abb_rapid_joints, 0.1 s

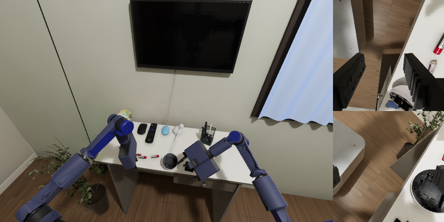R joints -67 84 79 -80 56 96 -108, 464 -96 117, -9 71 -70, 83 44 34, 82. L joints 38 102 -53 -59 -30 100 -135, 522 138 105, 1 -18 -98, 100 6 0, 34. Base. Camera 40 -3 783, 80 -2 -60, -2 -100 1
T_ROB_R: MoveAbsJ [-67.0,84.0,78.9,-80.1,55.7,96.2,-107.9], vmax, fine, tool0;
T_ROB_R: g_MoveTo 81.8;
T_ROB_L: MoveAbsJ [38.2,101.8,-53.3,-58.6,-30.4,99.7,-134.8], vmax, fine, tool0;
T_ROB_L: g_MoveTo 34.0;
Set_base [0.0,0.0,0.0];

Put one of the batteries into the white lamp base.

T_ROB_L: g_MoveTo 32.5;
Set_base [9.9,-2.3,0.2];
